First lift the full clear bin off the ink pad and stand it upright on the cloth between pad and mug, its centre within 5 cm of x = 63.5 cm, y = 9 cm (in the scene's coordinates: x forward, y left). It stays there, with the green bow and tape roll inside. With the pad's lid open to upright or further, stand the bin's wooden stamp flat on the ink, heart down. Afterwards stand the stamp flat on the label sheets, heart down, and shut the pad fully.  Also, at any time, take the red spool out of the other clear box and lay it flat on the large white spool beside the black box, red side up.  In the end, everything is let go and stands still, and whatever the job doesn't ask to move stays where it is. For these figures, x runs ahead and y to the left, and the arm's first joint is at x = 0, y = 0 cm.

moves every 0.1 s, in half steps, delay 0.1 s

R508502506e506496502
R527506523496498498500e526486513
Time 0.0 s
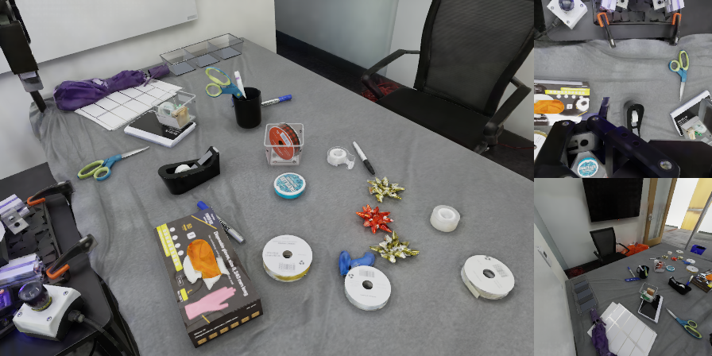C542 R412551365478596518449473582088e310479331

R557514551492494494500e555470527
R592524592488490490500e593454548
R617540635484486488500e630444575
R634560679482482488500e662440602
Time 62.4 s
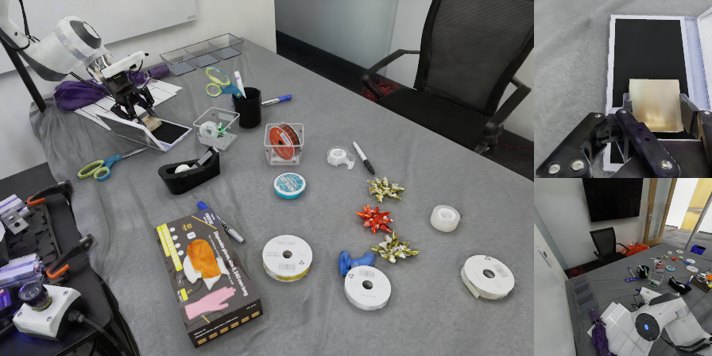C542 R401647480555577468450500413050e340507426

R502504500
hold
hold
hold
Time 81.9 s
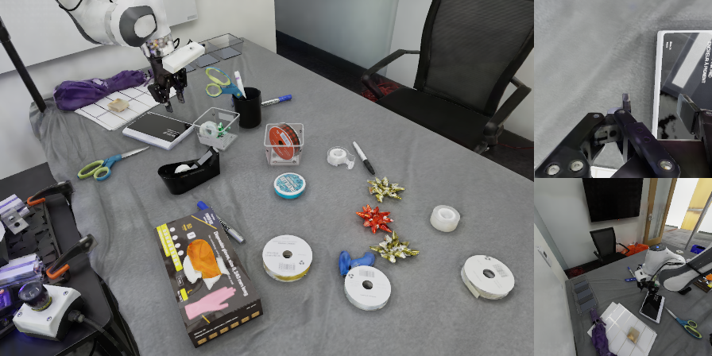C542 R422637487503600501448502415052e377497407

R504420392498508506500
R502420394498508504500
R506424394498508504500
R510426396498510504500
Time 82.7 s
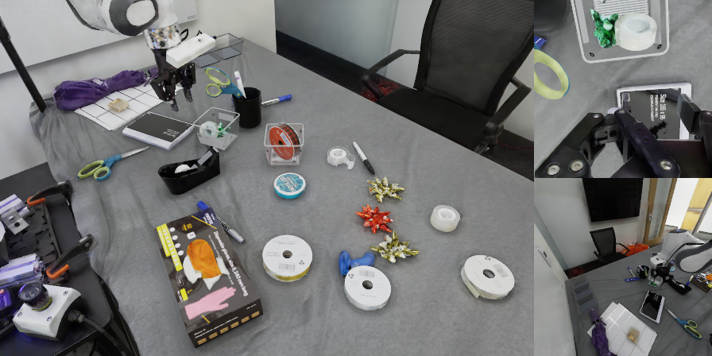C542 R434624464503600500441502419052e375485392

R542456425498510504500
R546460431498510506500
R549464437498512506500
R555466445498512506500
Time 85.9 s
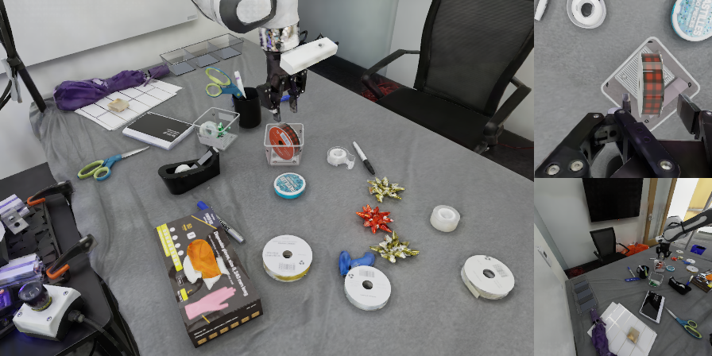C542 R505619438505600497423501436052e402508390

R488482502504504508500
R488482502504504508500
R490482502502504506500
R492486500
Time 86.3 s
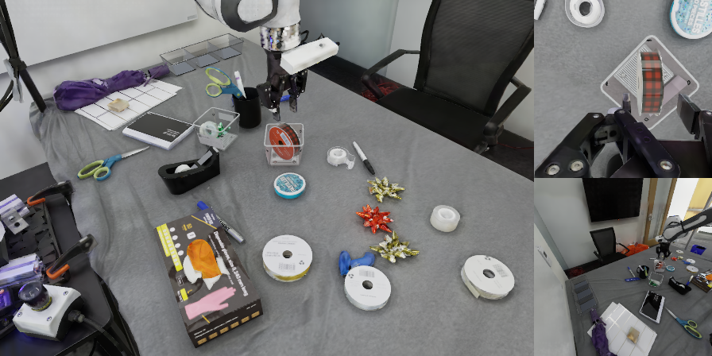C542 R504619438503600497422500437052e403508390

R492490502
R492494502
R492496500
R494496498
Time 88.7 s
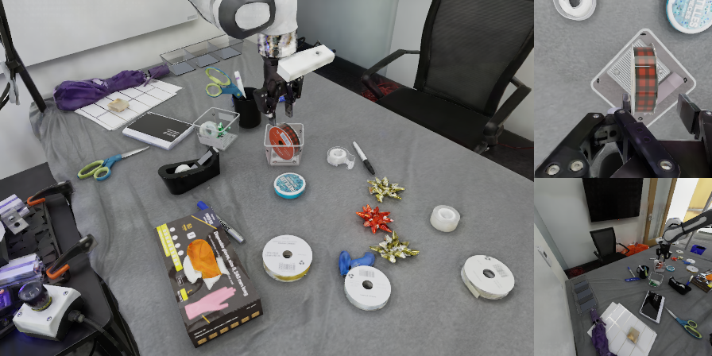C542 R501623437501600498423499436052e403508389

R514532502498492498500
R514530502498492498500
R516530502500492496500
R516532502500492496500
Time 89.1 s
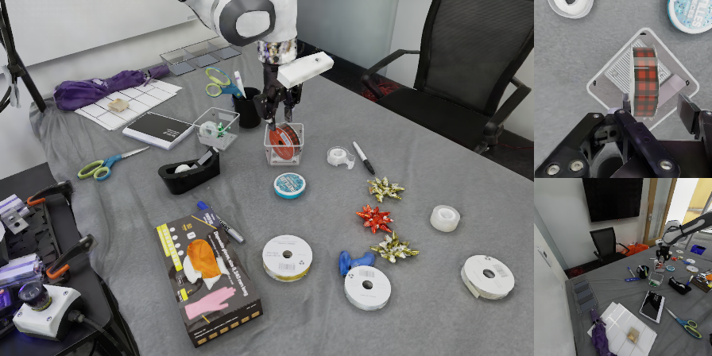C542 R501626437500600498423499436052e404510390

R516526502500492496500
R514522502498494498500
R512516502498494498500
R514512502498494498500
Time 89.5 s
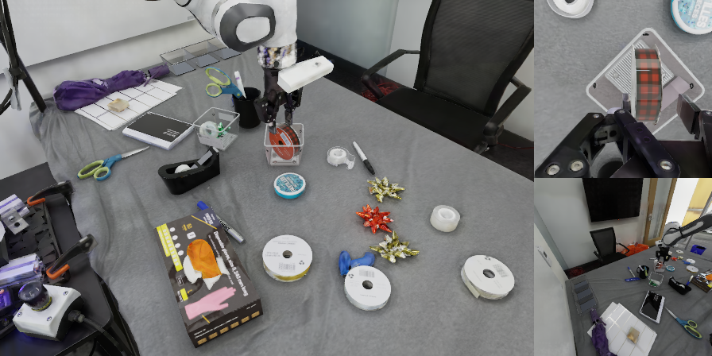C542 R501628437501600498423499436052e404511390

R514510502498494498500
R514510502498494498500
R514510502498494498500
R514508504
R512506504
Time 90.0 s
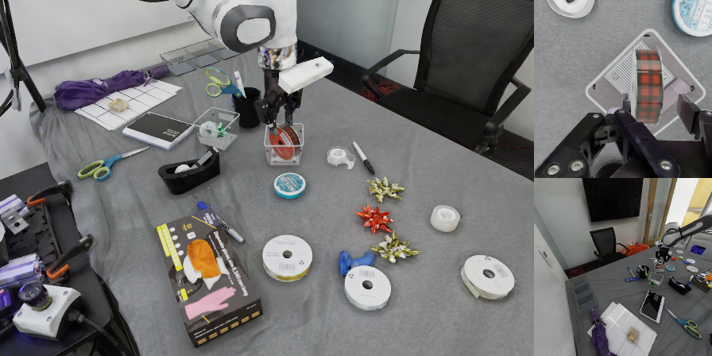C542 R502629437501600497425499434052e404511390

R510502502
R506500500
hold
hold
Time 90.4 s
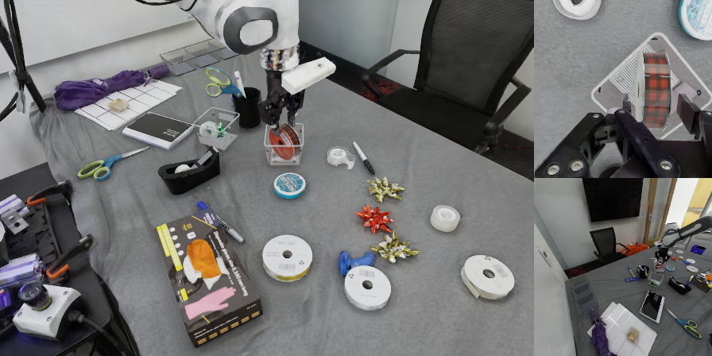C542 R503630438502600497425500433052e405513390

R496498500
R494498500
R494498500
R494498498
R496498498
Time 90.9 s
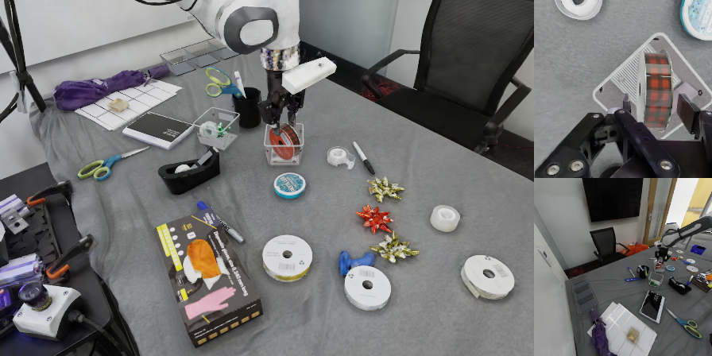C542 R503630438502600497425500433052e405513390

R496498498
R496498498
R496498498500500500460
R496498498500500500460
R496498498500500500460
R496498498500500500461
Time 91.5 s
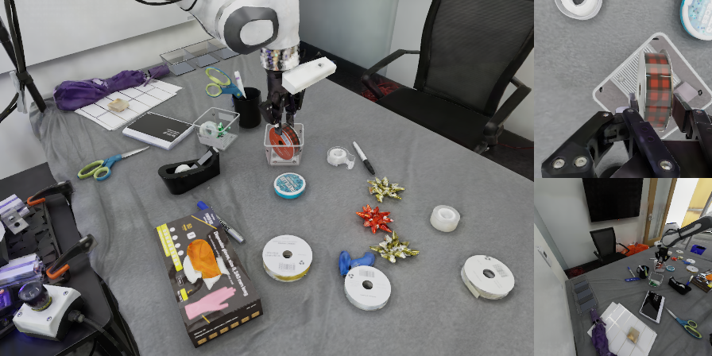C542 R503630438502600497425500433034e405513390

R496498498500500500471
R496498498500500500474
R496498498500500500474
R496498498500500500474
R496498498
R496498498
hold
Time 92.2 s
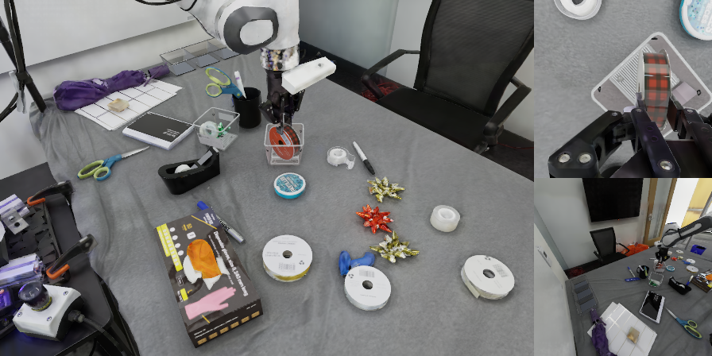C542 R503630438502600497425500433026e405513390

hold
R500474500
R502450500
R502424500
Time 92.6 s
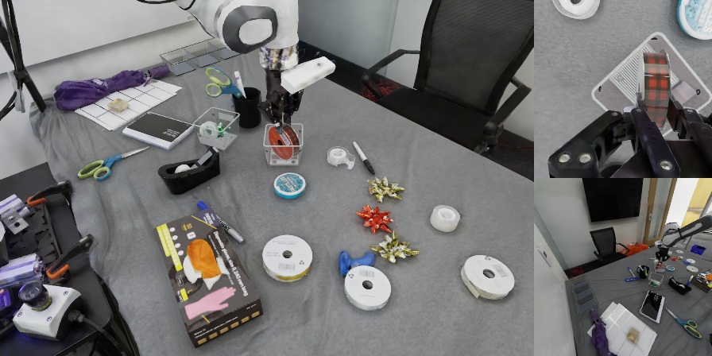C542 R503629438502600497425500433026e405512390

R498406498
R496398498
R494398498
R493418478490492506490
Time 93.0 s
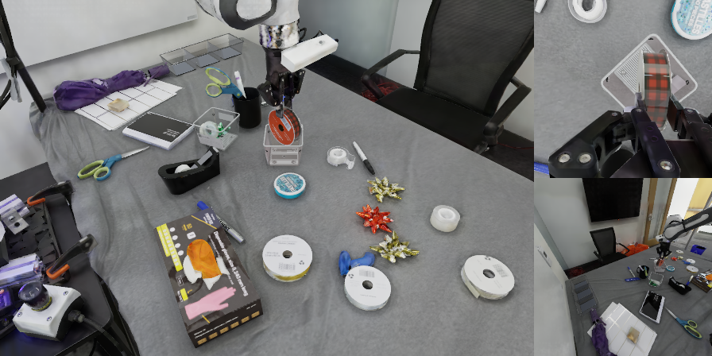C542 R504616438503600498425501434026e402506389

R493438458478482507490
R495468438468474509490
R504492430464468511490
R508506426460466511490
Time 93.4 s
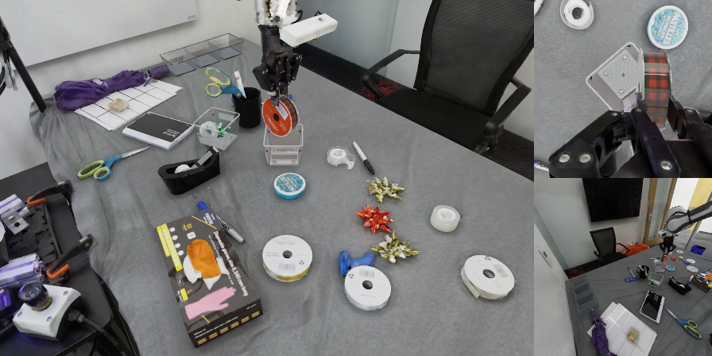C542 R501606431500599487432491428026e399502387

R512512426458464511490
R514516428458462511490
R516520430458462511490
R518522428458462511490
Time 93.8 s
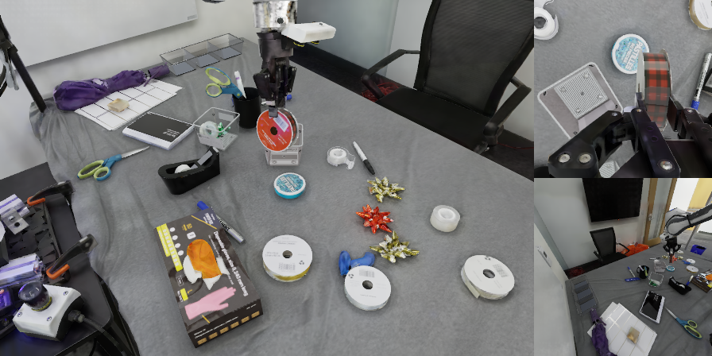C542 R499606417498594467447471421026e399503388

R518524426458462509490
R516528422458462509490
R510532418456464511490
R504534416458464511490
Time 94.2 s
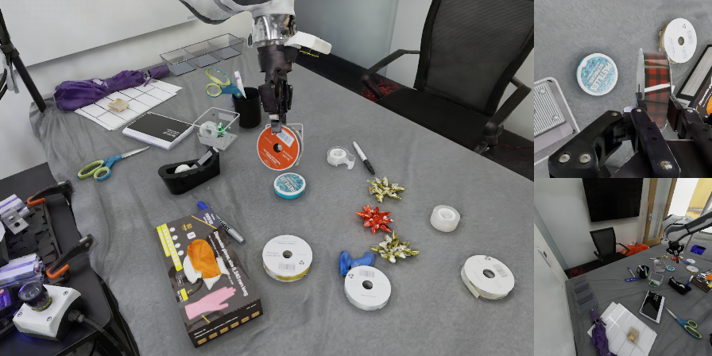C542 R500609405501585448464452420026e400505390

R504536416458466511490
R504536416460466511490
R506538416462466509490
R508540418464464509490
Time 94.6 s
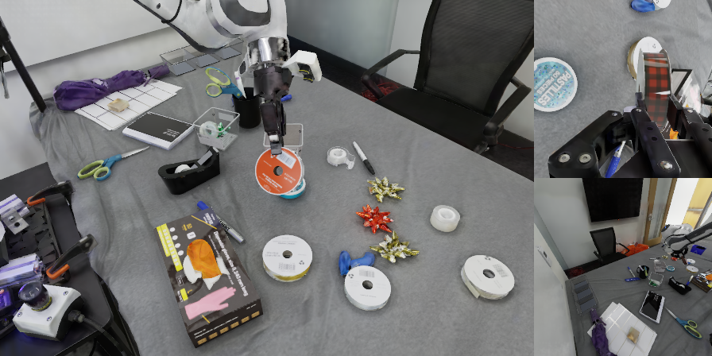C542 R499614390506573431481433428026e400506392

R510540418464464509490
R510540420464464509490
R510538420464464509490
R510538420464464509490
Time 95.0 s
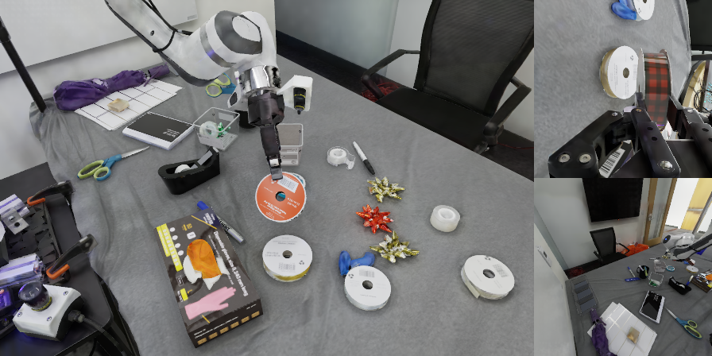C542 R498619376515559421496420440026e400507393

R510536424464466509490
R511526448474474505490
R513530460480478504490
R517530470482480502490
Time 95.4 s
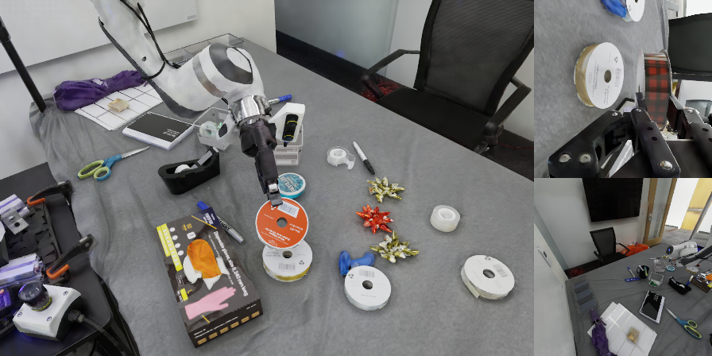C542 R497625364524547415509412454026e400509395

R517530474484482500490
R518528480488486498490
R518528492492492496490
R520526500494494494490
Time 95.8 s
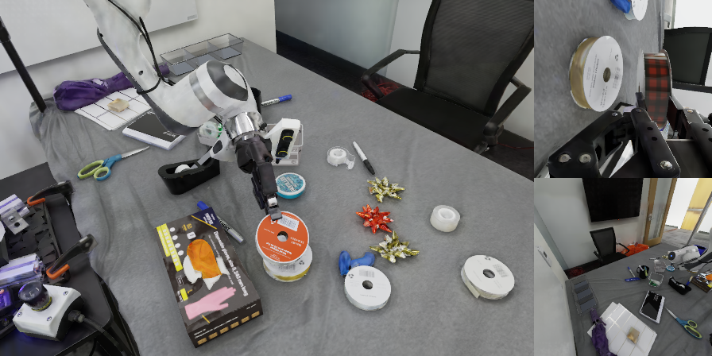C542 R496629359529541414515409461026e401511396

R522524506496496492490
R526524509498496492490
R528524509498496492490
R530522509498496492490
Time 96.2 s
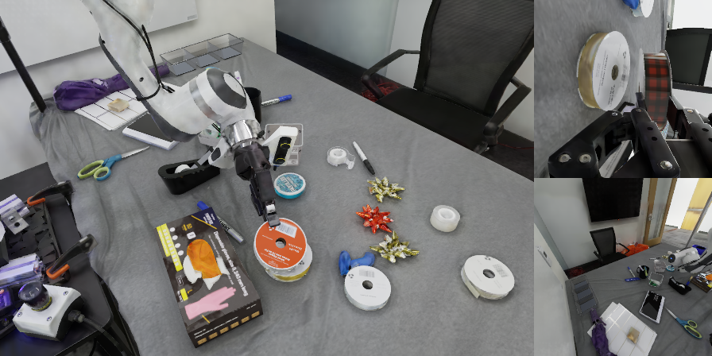C542 R495632358529541413516409463026e402513397

R532522509498496492490
R532518509498496492490
R534514511498496492490
R534510511498496492490
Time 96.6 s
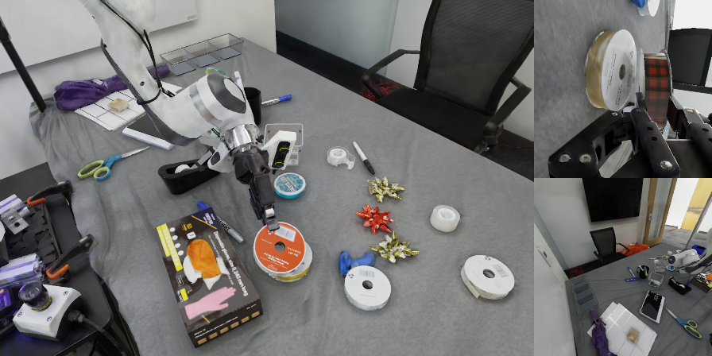C542 R495635358529541413517409463026e402515397

R534506511498498492490
R534504511498498492490
R532504511498498492490
R528504509498498492490
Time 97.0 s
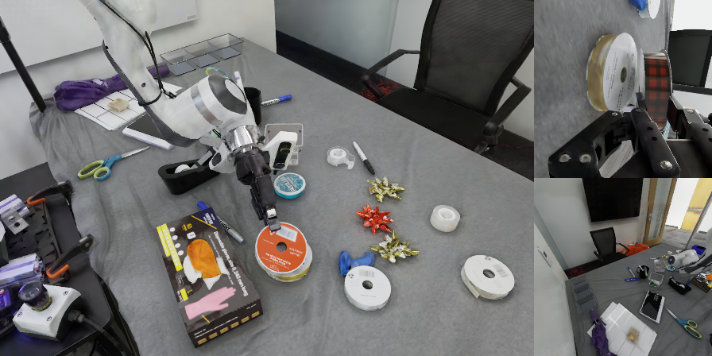C542 R496635358530540413516408463026e402516398

R518506506
R510504504
R504502502
hold
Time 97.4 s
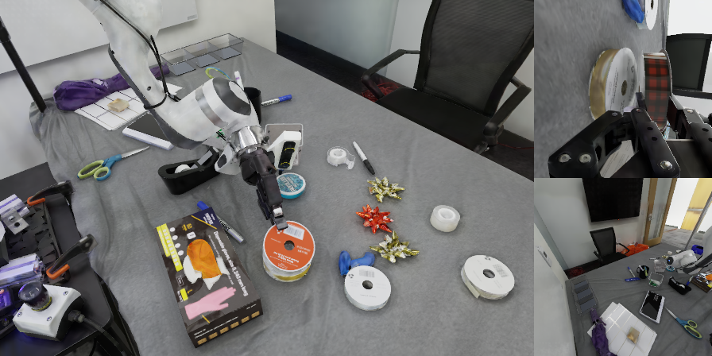C542 R499636360532538413513408464026e403519399

R496498498
R496498498
R494498498
R494498498
R494498498
R494498498
R494498498
R494498498
R494498498502500502540
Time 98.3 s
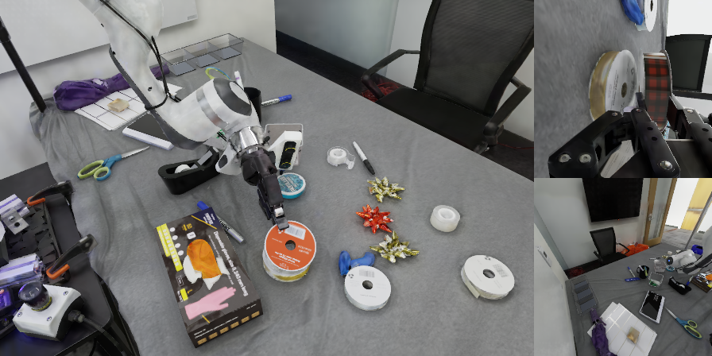C542 R500636360532538413513407464026e403519399

R494498498502500502540
R494498498502500502540
R496498500502500502540
R498500500502500502540
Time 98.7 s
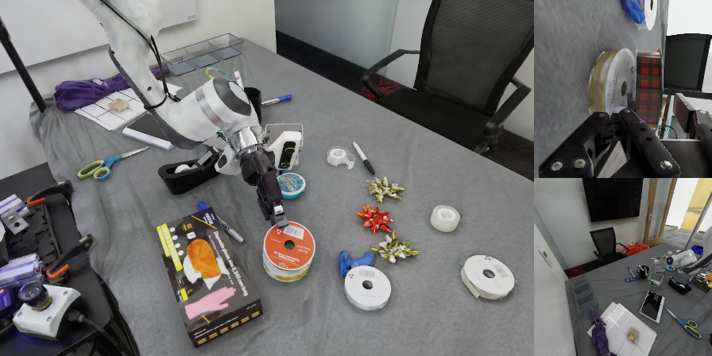C542 R499636359532538413513408464049e403519399

R498500500502500502534
R500502500500500502525
R500502502500500502515
R500502502500500500506
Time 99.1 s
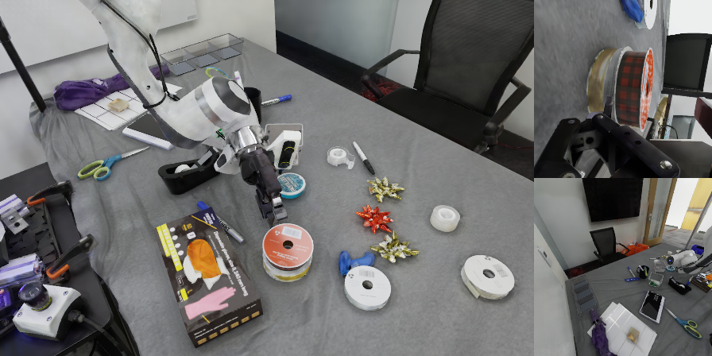C542 R499635359532539414513408464085e403518399

hold
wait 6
R494498518
R487494536
R483474548
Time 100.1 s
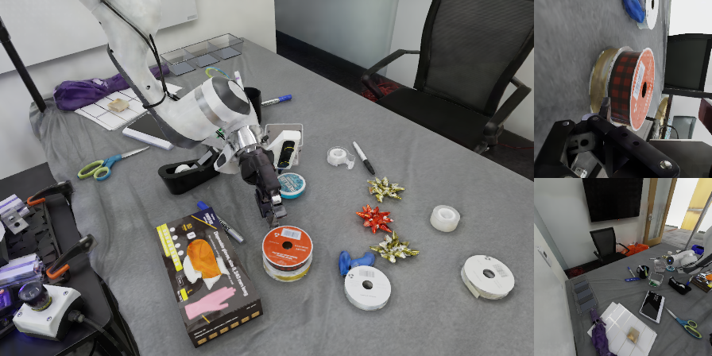C542 R499636360532539414514408463088e402518399

R479450552
R479428546
R477416537
R475414527
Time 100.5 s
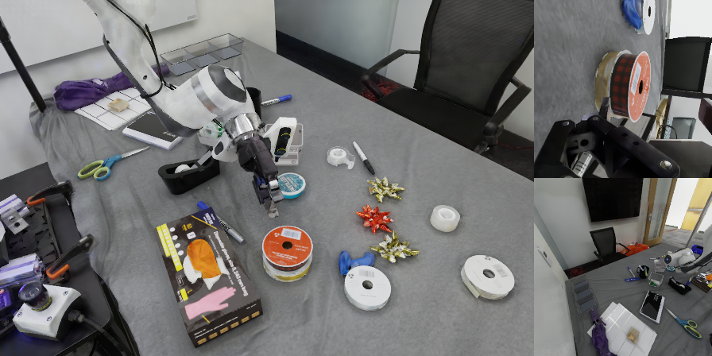C542 R498631368534540415513408463088e400515400

R474418519
R476444509
R478466504
R480484498
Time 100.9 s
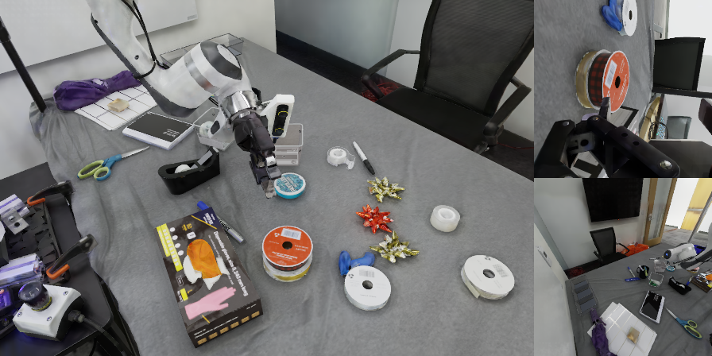C542 R497621371534540415513408462088e396508399

R482494496496504502500
R484496498
R490494500
R494494502
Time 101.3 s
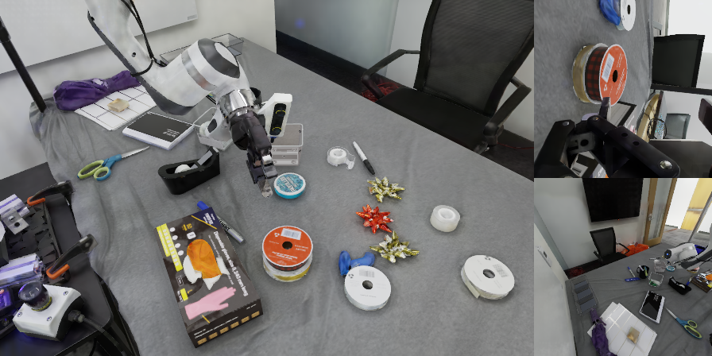C542 R495620371532539414514408463088e396507399

R500496502
R502496498
R504496498
R504498496
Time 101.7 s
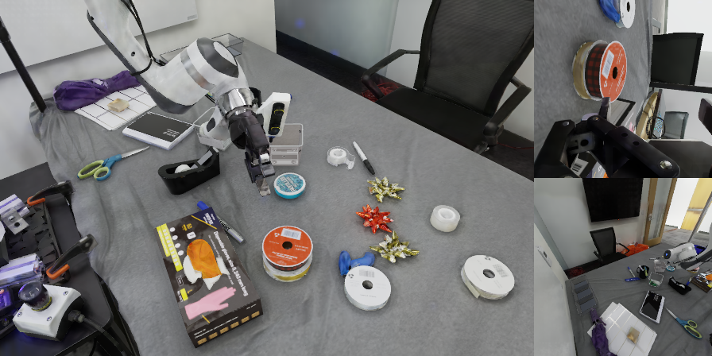C542 R494620371532539413514408464088e395507400

R504498498
hold
hold
hold
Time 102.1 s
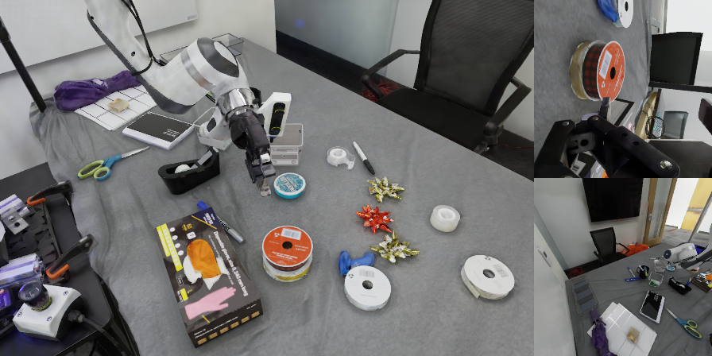C542 R495619371532539413513408464088e395507400

hold
hold
hold
hold
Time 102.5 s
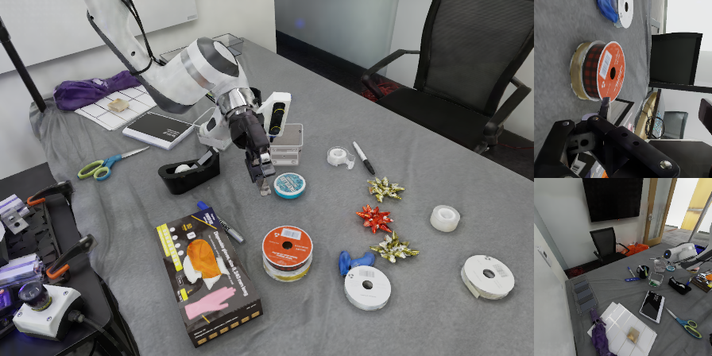C542 R495619371532538413513408464088e395507400

hold
hold
hold
hold
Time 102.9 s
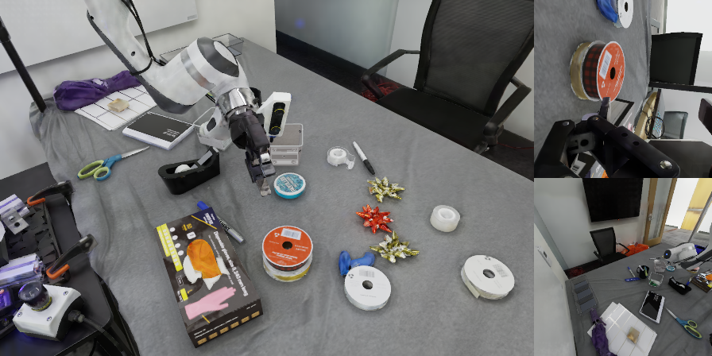C542 R495619371532538413513408464088e395507400

hold
hold
hold
hold
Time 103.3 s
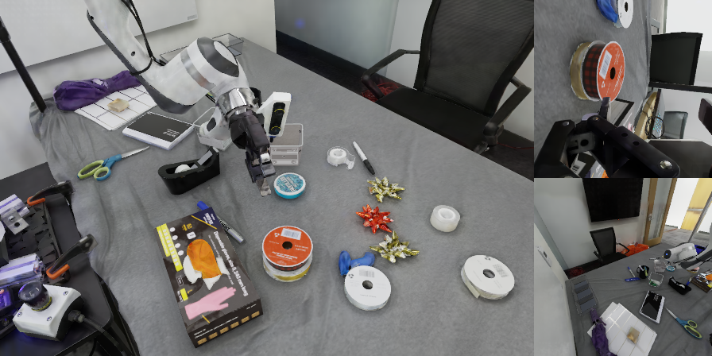C542 R495619371532538413513408464088e395507400

done
